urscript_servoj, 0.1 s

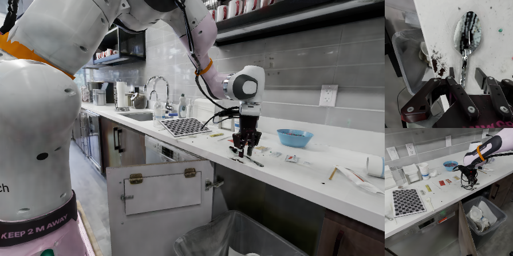R joints 13 32 -15 -100 11 131 94, 663 -1 20, -2 1 -100, 98 -20 -2, 44. Camera 12 -422 280, 63 74 -21, 76 -64 3
servoj([0.2239, 0.5612, -0.2596, -1.7409, 0.1835, 2.2794, 1.6384])
rq_move(129)

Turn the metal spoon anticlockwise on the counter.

servoj([0.2296, 0.5530, -0.2626, -1.7627, 0.1773, 2.3053, 1.6425])
